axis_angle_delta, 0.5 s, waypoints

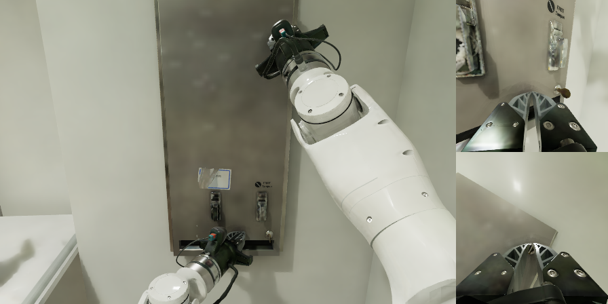R 784 -70 600, 88 15 46, -13 -84 52, 6. L 806 6 88, 85 -52 -1, -52 -85 0, 0. Camera 84 41 550, 96 0 -30, 0 -100 0

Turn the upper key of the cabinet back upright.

right position: 0.0 -0.2 -0.1; rotation: -0.52 -0.42 0.75 1.7; gripper: 4.6
left position: -0.2 0.6 0.2; rotation: -0.02 -0.19 0.98 1.2
